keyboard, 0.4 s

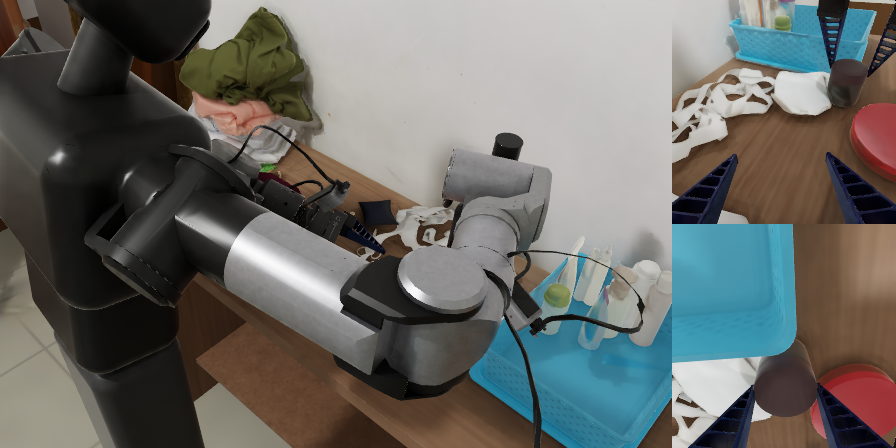R 181 727 628, 0 100 0, -74 0 -67, 53. L 66 729 776, 89 35 -29, -31 0 -95, 80. Camera 790, 0 64 77, 100 0 0

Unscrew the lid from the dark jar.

R> a2 r13 x41
